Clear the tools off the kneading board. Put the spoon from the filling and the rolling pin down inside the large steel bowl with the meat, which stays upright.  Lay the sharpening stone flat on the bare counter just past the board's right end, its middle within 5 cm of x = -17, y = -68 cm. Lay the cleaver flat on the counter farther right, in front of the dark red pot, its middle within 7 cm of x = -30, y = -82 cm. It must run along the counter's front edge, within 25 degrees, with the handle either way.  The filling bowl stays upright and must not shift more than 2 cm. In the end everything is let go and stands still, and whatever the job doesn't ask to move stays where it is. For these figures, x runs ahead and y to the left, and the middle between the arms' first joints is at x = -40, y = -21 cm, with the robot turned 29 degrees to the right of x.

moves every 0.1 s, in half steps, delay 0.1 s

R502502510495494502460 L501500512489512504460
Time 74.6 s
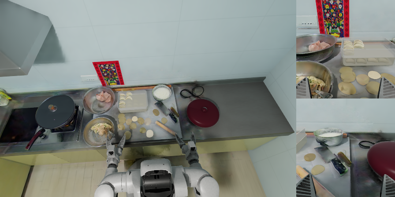C556 R562791363493539592600499508120e555737203 L432785357493534594600501507119e441736195

R505502518491488505460 L503502523480524506460
R503496528491484505460 L509494534477528507460
R502496529491484505460 L509492539479528508460
R501496529489484504462 L509488539481530509460
R500494530489486504486 L506488540481530509479
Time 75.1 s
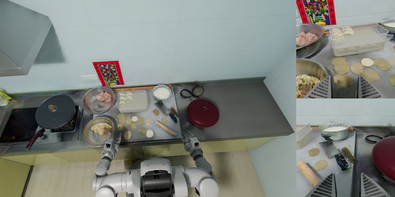C556 R565793367481548586598504519028e564752213 L432787362511553584598506483027e423750210

R499494532492486503500 L505486539482530512500e360546655
R501494533492484503500e574568585 L498488539481530513500e336464629
R503498532489484504500e583558593 L491494535480530515500
R503500532488484501500 L486498531478532516500e346366607
R503500532488484501500 L482498531476534520500e372354608
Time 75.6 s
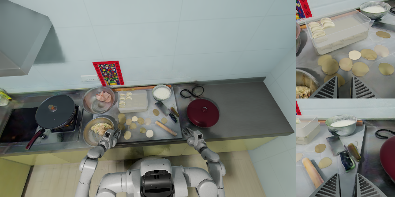C556 R566793373470554578595510530028e579767230 L435787368525566571591507460023e395751235

R503498532488486501500 L482494531480534520500
R505498533489486500500 L489498526482534516500
R505498533489486500500e587490586 L490502522482532516500
R507498534487486499500e588476582 L490506518482532516500e480376576
R512502533486486496500 L490504518484532517500e494386574
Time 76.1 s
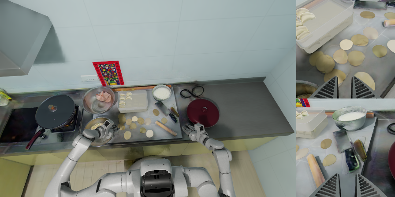C556 R566795380459563566590516541028e598771255 L432786375533582547573510432023e376717260

R511500535487486494500 L490508513484532517500
R504500535486486496500 L491508511486532518500
R504500535487488494500e564450574 L490506513486532518500
R506500536487488494500e562440567 L486478531493532516500
R509502539488488493500 L484464541496538518500e497506577
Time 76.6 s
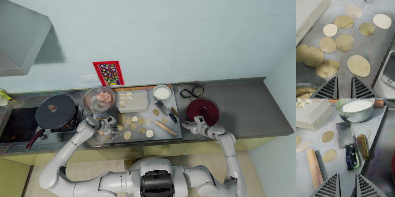C556 R567797387454572552585519549028e613762275 L430794373532591525553504416023e376703276

R508500541489490491500 L482460542497544521500e497514586
R504496541489490491500 L482460542497550523500e498502589
R504494541489490491500e542416569 L480462539496554524500e502468590
R506492542490492489500e544404565 L478462536498556525500e504434585
R517496547491494485500 L470464533499558528500e508410580
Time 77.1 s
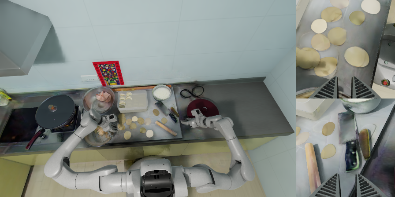C556 R565800394455581537581521554028e621748293 L429795375528595512531503405023e376703288

R513488549494494484500 L461464529500560530500e513396571
R508478556496496485500 L456464525500562530500e519386567
R503472558497496486500e484466587 L450466520501566533500e523384558
R498468560499496487500e485456583 L442466514503570534500e525384548
R498468560500496485500 L434468510506570536500e526392535
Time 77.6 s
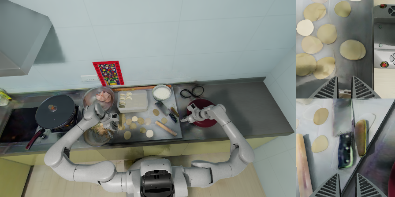C556 R566806400464590524581517557028e622735311 L428797376520598501503501400023e378694298

R498466560500498485500 L431470509506568536500e524402524
R491466560500498485500 L433470508510566533500e518422508
R490464559502498486500 L445470511512558527500e512444497
R488462558504498486500 L469472515512542516500
R488472547503498488500 L483490504507528510500
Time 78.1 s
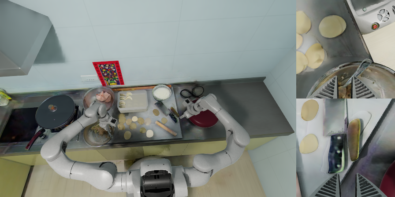C556 R566806408477596519581508558028e617725326 L416795375498600502459501409023e380682302

R488480536502498490500 L489502491503522508500
R490484522 L494502493502514505500
R491488516500498496500 L495500496501512503500e504482495
R493498510498500495500e487472520 L493500495501512503500e504478495
R491492516501500494500 L492490508505512504500
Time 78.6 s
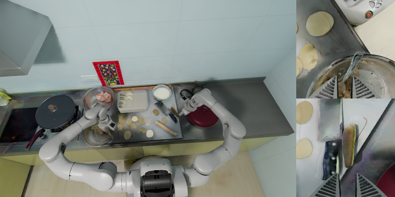C556 R565805412483597517581503559028e613719333 L414797372495600502448499415023e380680300

R491486525502500495500 L491492505507514505500
R492496514498498495500 L493502497505514504500
R495502507e488476517 L496502494501510503500e504480495
R497496507e496478509 Le510474502
R494484515 L499486513
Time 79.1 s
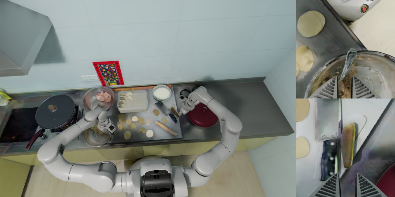C556 R564805414488598516581500559028e610715338 L412797371491600505439499420023e380678298

R493490506 L500492509
R495496502
R495498502
hold
hold
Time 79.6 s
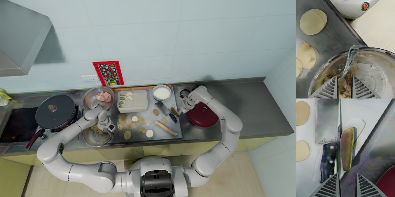C556 R563804415488598517581500559028e610714338 L412796372491599506439500421023e381677299

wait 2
R495524507501498498507 L498516499504514502500
R490544513501494498507 L495530496507526505500
R494540508 L501524494504520502500
R496536505 L502524496504518502500e505486504
R499536506499498497500e493490506 L496532500505520504500e509480508
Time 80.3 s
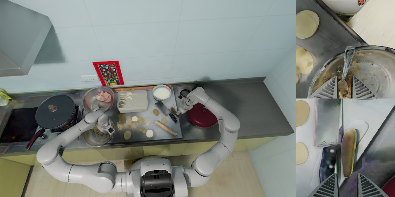C556 R561809417487598517579500561034e608715339 L411802371491599509430500429023e380679297

R500538504e494486508 L492520509507520505500
R492504518 L497510507503512503500
R493502512 L499514502502506501500
R499512502 L498518504
R500514500 L498520499500502500500e509490515
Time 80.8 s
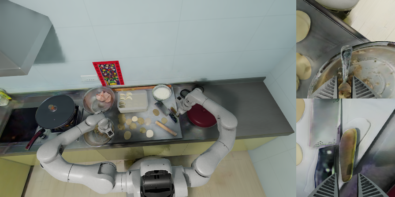C556 R561815419488598517579499562034e607714340 L410807372490599514422501437023e381677299

R501514498e500488500 L496516498e509488515
R503514499e501484503 L494508504501502503500
R497498512 L495508507
R496500509 L496512505
R499508502 L495512502
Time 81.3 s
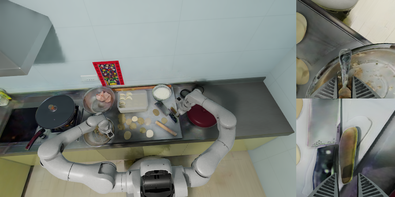C556 R561818419488598516579499562034e606713341 L410810372490599514421501439023e382676301

R501508498 L497508503501502503500
R502506496 L497504503
R502506496e503490499
R502506496e502490501
R499494506
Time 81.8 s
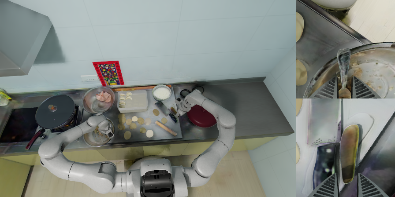C556 R561819418488598516579500562034e606713341 L410811372489598514421500439023e382676302

R500496504
R505502498
R505502498
R503502497
R502500501
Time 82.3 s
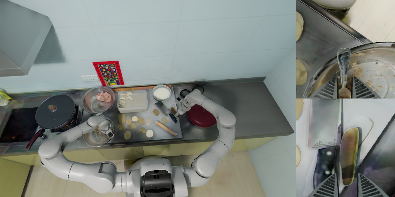C556 R560819419488598516579500562034e606712341 L409811372489598514421500439023e382676302

hold
hold
hold
hold
R497508501500498500500 L500508500
R499516502 L500514500
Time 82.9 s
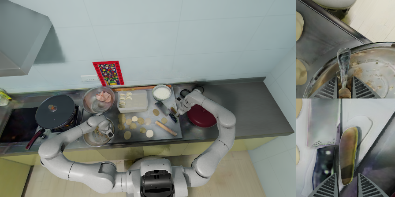C556 R560819419488598516579499562034e606712341 L410811372489598514421500439023e382676302

R500518504 L498516499498498499500
R499516502 L497514501
R499514502499498502500 L496512500
R500516500 L496512498e496512500
R500516500 L498512499e496514500
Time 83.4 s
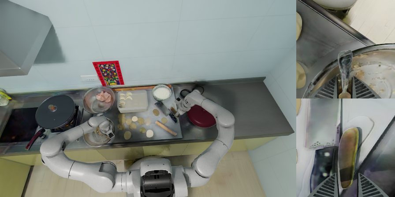C556 R560822420487598516578500563034e605713342 L410814373490598514420501439023e383677304

R500516500 L495514496
R500510500 L495510498
R501506498e500492500 L496504500
R501504498e503492499
R493494506
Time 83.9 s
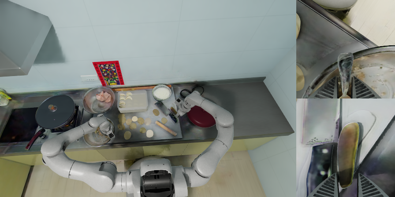C556 R561824419488598515578500563034e605713342 L410816372490599513421500439023e383679304

R494496504
R494498504
hold
hold
hold
